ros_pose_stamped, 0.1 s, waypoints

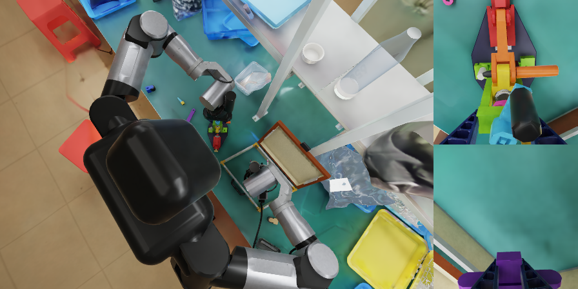R 334 -147 89, 21 1 -98, -79 59 -17, 22. L 306 150 138, 1 0 -100, 74 -67 1, 46. Camera 118 -109 1044, 13 19 -97, 81 -58 0
right_pose: {position: {x: 0.3336, y: -0.1469, z: 0.0893}, orientation: {x: -0.452, y: 0.886, z: -0.047, w: 0.098}}
right_gripper: {position: 0.0215}
left_pose: {position: {x: 0.3058, y: 0.1495, z: 0.1378}, orientation: {x: 0.914, y: 0.406, z: 0.004, w: 0.001}}
left_gripper: {position: 0.0460}

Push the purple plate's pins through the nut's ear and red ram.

right_pose: {position: {x: 0.3367, y: -0.1005, z: 0.0862}, orientation: {x: -0.622, y: 0.758, z: -0.081, w: 0.180}}
right_gripper: {position: 0.0000}
left_pose: {position: {x: 0.3057, y: 0.1495, z: 0.1378}, orientation: {x: 0.915, y: 0.403, z: 0.001, w: -0.005}}
left_gripper: {position: 0.0000}
